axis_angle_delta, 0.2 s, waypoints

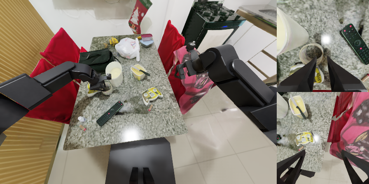R 545 -210 239, 39 14 -91, 34 -94 1, 99. L 542 262 83, 6 -26 -96, -98 -18 -1, 29. Base. Camera 218 24 581, 52 1 -86, 2 -100 0

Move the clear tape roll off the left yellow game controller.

right position: -0.1 -0.1 0.0; rotation: 0.48 0.15 -0.87 0.9
left position: 0.0 0.4 -0.8; rotation: -0.65 0.70 0.30 0.8; gripper: 2.9
base: 0.0 0.0 0.0
